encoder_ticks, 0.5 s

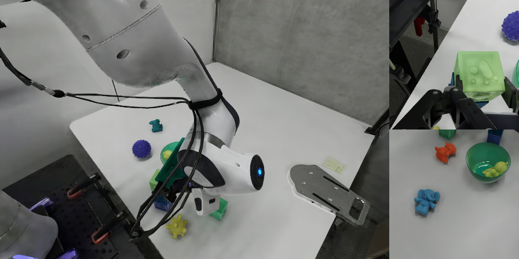R joints -17 31 -16 -126 39 110 6, 370 -105 159, -20 71 -67, 94 33 8, 51. Camera 191 -414 706, 52 52 -68, 71 -70 1
1857,2401,1866,611,2495,3295,2120,51

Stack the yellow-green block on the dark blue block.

1856,2404,1867,603,2506,3315,2112,19
